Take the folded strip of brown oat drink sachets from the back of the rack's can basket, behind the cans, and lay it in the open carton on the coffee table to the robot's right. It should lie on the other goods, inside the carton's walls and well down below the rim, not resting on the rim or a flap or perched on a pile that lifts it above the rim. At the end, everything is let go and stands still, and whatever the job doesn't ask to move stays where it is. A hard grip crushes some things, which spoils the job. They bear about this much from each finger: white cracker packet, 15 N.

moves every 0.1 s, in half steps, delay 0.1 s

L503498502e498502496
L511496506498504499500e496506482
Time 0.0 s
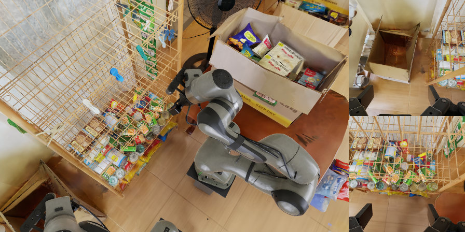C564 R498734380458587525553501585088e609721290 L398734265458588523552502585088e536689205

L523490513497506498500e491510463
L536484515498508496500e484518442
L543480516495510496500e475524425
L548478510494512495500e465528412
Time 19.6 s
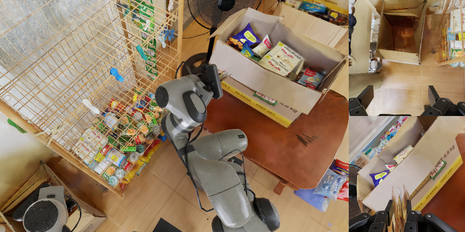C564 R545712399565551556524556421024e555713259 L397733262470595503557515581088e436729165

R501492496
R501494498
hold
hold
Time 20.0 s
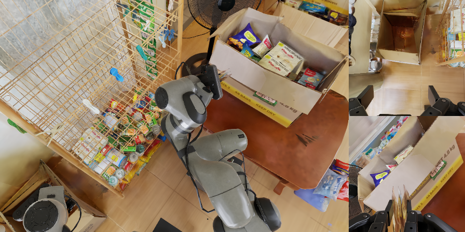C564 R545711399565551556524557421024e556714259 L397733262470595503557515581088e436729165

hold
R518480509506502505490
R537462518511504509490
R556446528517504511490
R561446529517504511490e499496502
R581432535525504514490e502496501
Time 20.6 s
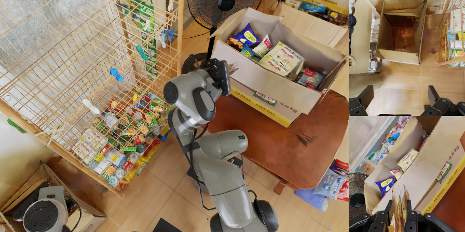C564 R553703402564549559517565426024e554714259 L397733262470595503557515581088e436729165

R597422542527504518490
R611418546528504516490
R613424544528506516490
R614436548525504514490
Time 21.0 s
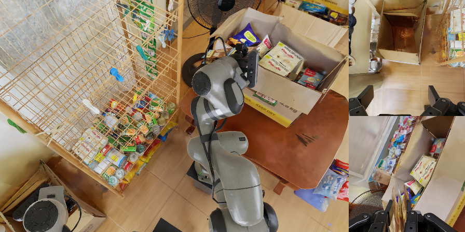C564 R574687409561545565506580440024e553712260 L397733262470595503557515581088e436729165

R617448548522504514490
R622476554514504511490
R624494555509506507490
R626520559505506506490
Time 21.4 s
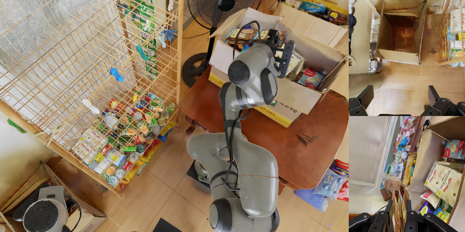C564 R600679418560542568496587451024e553702265 L397733262470595503557515581088e436729165

R624528558502506504490
R620550557496504505490
R613560557494504505490
R606574556489502507490
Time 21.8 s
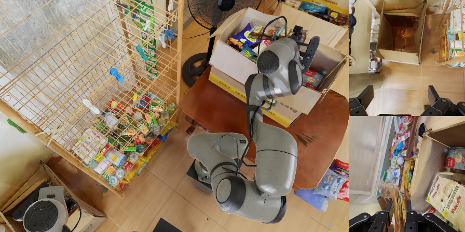C564 R626688429562545565490586450024e556688276 L397733262470595503557515581088e436729165

R601580556488504509490
R594592552486506515490e538440595
R588596550487508520490
R567592541490508523490
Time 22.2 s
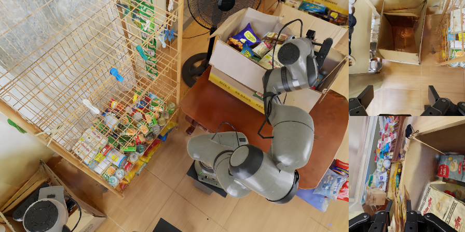C564 R647707438560556556480579442024e564676292 L397733262470595503557515581088e436729165

R551582535492510524490
R533574523493512525490
R527570521493512525490
R517564518496512525490
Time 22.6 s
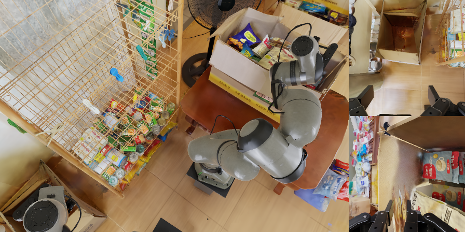C564 R658724443554570547462570440024e570671307 L397733262470595503557515581088e436729165

R513564513498514526490
R507554511499514524490
R503548510499514524490
R500524510499508514490
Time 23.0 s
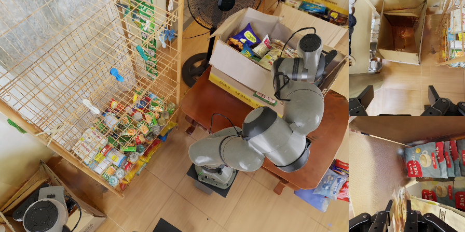C564 R660737444545580541444561444024e573670315 L397733262470595503557515581088e436729165

R499506507
R498500503
R496502502
R496502502
R496502502
R498500503
hold
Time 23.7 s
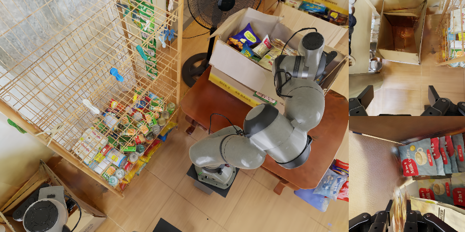C564 R661739445543581539440558445023e574670317 L397733262470595503557515581088e436729165

hold
hold
hold
R502502501496500505514
R504502501491500508514
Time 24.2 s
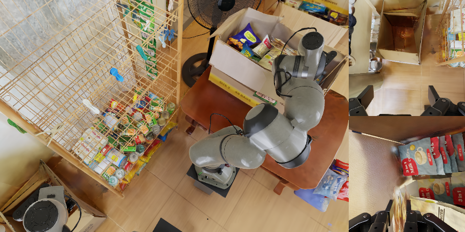C564 R660739445542582539440558445023e575669318 L397733262470595503557515581088e436729165

R503512500484498511521
R502520497482500514513
R501530496482500514508
R505530496483500512500
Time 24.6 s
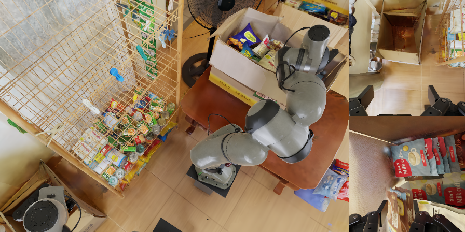C564 R660743445534590529435544438044e577670323 L397733262470595503557515581088e436729165

R506534499488500509518
R506538499491500505514
R499526492494500505524
R490516480492500507514
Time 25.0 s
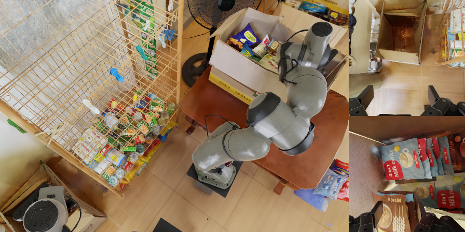C564 R661749444529593522433537436062e578670327 L397733262470595503557515581088e436729165

R486482476495500504514
R486456476499500502506
R487416480
R491392483
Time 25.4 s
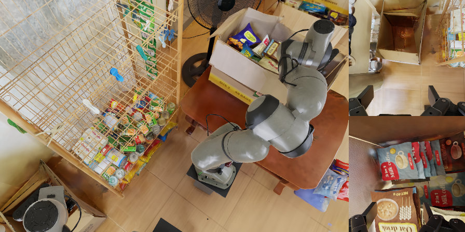C564 R658741440528594521432535435076e577669324 L397733262470595503557515581088e436729165

R493376489
R493382489
R496404492
R499420492e485492516
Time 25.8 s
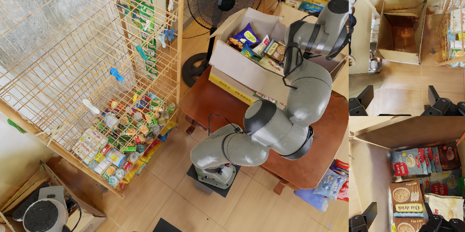C564 R657719439528594521432535435076e575669322 L397733262470595503557515581088e436729165

R501462496e488492516
R500490497
R501508496
R504504495
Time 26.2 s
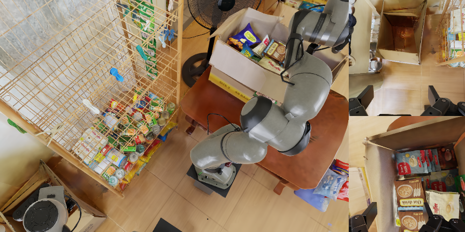C564 R657711439528594520432534435076e573668325 L397733262470595503557515581088e436729165

R502502497
R502502497
hold
hold
hold
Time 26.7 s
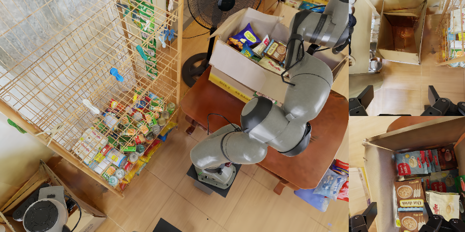C564 R657711439528594520432534435076e574668324 L397733262470595503557515581088e436729165

hold
hold
hold
hold
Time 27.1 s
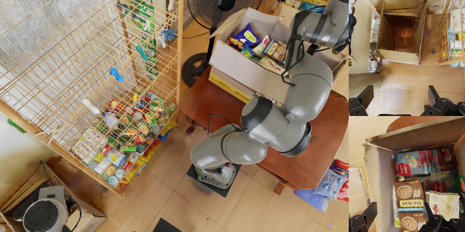C564 R657711439528594520432534435076e574668324 L397733262470595503557515581088e436729165

hold
hold
hold
hold
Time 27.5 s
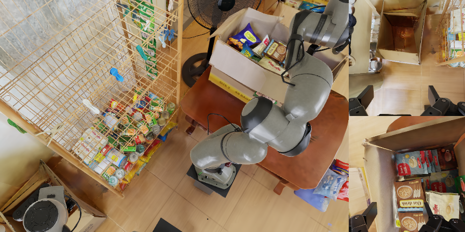C564 R657711439528594520432534435076e574668324 L397733262470595503557515581088e436729165

hold
hold
hold
hold
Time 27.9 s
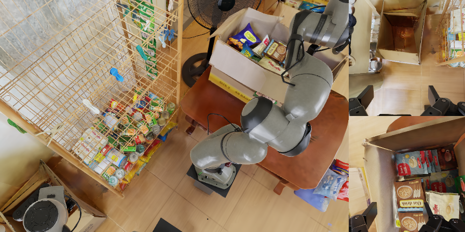C564 R657711439528594520432534435076e574668324 L397733262470595503557515581088e436729165

done
